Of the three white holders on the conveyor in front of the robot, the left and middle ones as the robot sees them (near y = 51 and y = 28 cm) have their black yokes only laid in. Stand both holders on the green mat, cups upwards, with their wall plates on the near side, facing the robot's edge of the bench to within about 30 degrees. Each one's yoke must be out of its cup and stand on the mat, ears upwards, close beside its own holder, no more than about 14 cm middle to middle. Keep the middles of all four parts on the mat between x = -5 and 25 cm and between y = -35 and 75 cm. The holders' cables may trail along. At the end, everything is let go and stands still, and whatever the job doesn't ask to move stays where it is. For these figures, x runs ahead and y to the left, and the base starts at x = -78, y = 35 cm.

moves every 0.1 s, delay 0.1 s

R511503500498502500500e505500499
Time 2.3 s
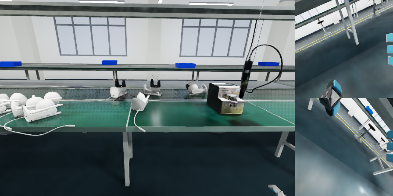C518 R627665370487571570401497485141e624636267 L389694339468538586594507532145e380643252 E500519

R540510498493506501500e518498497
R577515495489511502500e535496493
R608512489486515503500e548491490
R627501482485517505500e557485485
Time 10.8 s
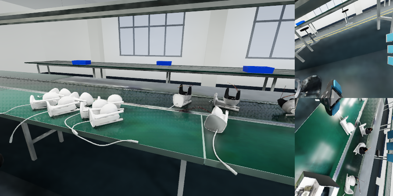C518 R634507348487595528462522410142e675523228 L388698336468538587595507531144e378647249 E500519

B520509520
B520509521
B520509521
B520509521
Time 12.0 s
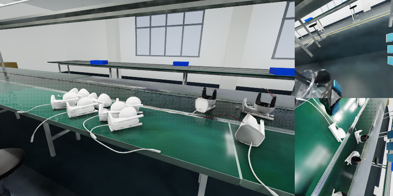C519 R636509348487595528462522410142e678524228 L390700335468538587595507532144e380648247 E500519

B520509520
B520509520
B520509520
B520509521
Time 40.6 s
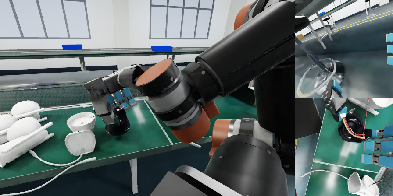C524 R476560348528596495495497400061e560488311 L354694211413538530535507593144e415643148 E449525

R501513500
R500510500
R500505500500500500540
R500501500500500500540
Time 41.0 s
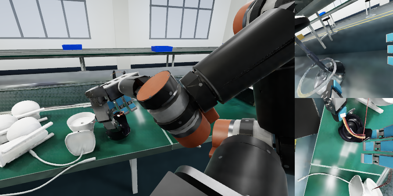C524 R476565348528596496495497400069e558489310 L354694211413538530535507593144e415643148 E449525

R500500500500500500527
R500500500500500500512
R500500500500500500506
hold
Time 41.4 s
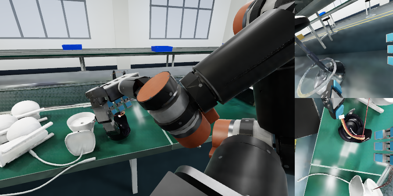C524 R476565348528596496495497400103e558489310 L354694211413538530535507593144e415643148 E449525

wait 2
R500494500
R500488500
R500486500
R500486500
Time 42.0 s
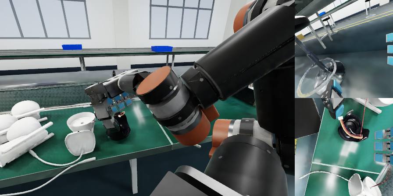C524 R476562348529596496495497400103e559488311 L354694211413538530535507593144e415643148 E449525

R499486499
R499486499500500500513
R500486500500500500513
R500489500500500500507
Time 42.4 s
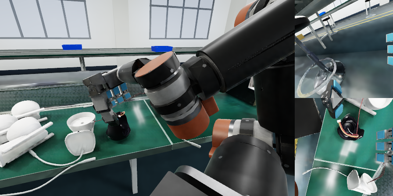C524 R476556348529596496495497400112e561488312 L354694211413538530535507593144e415643148 E449525

R499495499
hold
hold
hold
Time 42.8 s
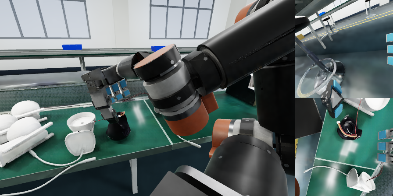C524 R476554348529596496495497400115e561488313 L354694211413538530535507593144e415643148 E449525

hold
R497498500500499500500e500500502
R489494498498496500500e497499509
R478489497496492500500e493498519
R468482498495489501500e489499528
R461476503495488501500e485501536
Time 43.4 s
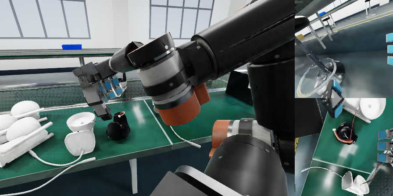C524 R469550347529596495504494400116e559487319 L354694211413538530535507593144e415643148 E449525

R457470513495487502500e482503542
R455466526494488504500e481507547
R457465543495490505500e480511551
R463467562497493505500e481516553
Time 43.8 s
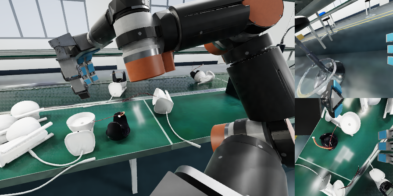C524 R450536356527596495523488403116e552490337 L354694211413538530535507593144e415643148 E449525

R471473581499497505500e482521553
R481483597500501505500e484525552
R494496610501504503500e487529550
R508508616502507501500e490531545
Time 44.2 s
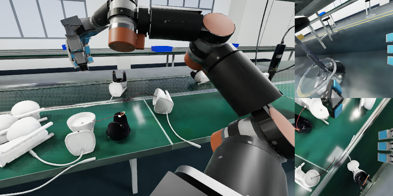C524 R440526387521598496529490405117e545497357 L354694211413538530535507593144e415643148 E449525

R521519614503510499500e493531540
R531527607503511497500e495530535
R537531593503510496500e497527529
R537530574502509495500e500522522
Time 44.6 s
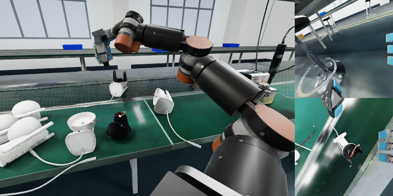C524 R447532436523597499516495401117e541510374 L354694211413538530535507593144e415643148 E449525

R532524554502507496500e499517515
R518515530501504498500e500510509
R508505512e499505503
hold
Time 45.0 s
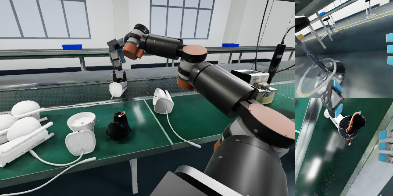C524 R460542460528596500506498400117e541517381 L354694211413538530536507593144e415643148 E449525

hold
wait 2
R500506499
R499512499
R500514500
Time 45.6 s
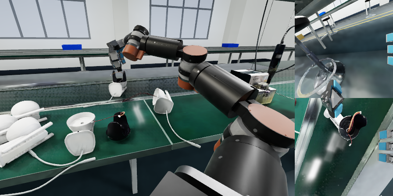C524 R460544459528596499506498400117e542518382 L354694211413538530535507593144e415643148 E449525

R499514500e502496497
R499514500e500495494
R501513501
R501508501
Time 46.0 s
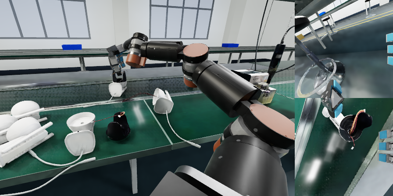C524 R459550459528596499506498400117e543517381 L354694211413538530535507593144e415643148 E449525

R501508501
R500512500
R501514500
R501513500
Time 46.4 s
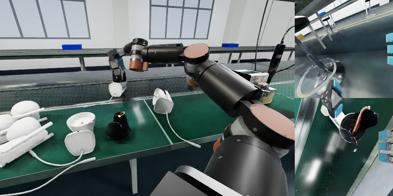C524 R459554459528596499506498400117e545517382 L354694211413538530535507593144e415643148 E449525

R501513501
R501509501
R501510501
R500512500
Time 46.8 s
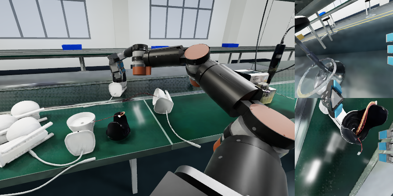C524 R459559459528596500506498400118e546518383 L354694211413538530535507593144e415643148 E449525

R501512500
R501511500
R501510501
R501510501
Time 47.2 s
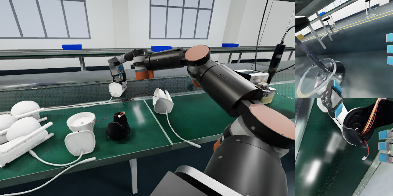C524 R459564459528596500506498400118e547519384 L354694211413538530535507593144e415643148 E449525

R501508500
R501504500499500500460e498498498
R500501500499500500460e497498497
R500499500500500500492
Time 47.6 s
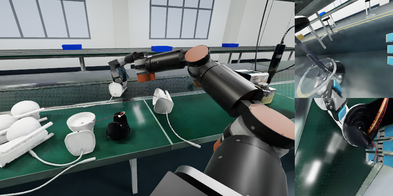C524 R459567459528596499506497400074e547519385 L354694211413538530535507593144e415643148 E449525

R500499500500500500486
hold
hold
hold
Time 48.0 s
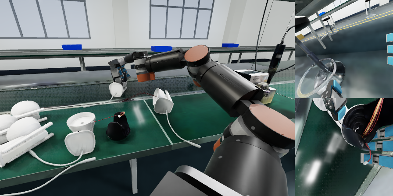C524 R459566459528596499506497400066e547519384 L354694211413538530535507593144e415643148 E449525

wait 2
R500494500
R500488500
R499486500
R499486500
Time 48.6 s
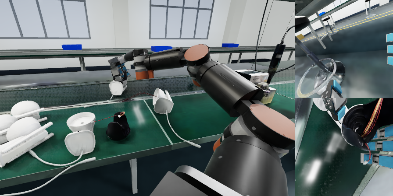C524 R459563459529596499506497400066e546518383 L354694211413538530535507593144e415643148 E449525

R499486499
R499492499
R499498500
hold
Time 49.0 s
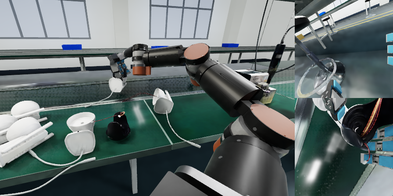C524 R459559459528596499506497400066e545517382 L354694211413538530535507593144e415643148 E449525

hold
hold
R500498498e502498499
R502493493502498500500e509494498
R504488485503495500500e518488496
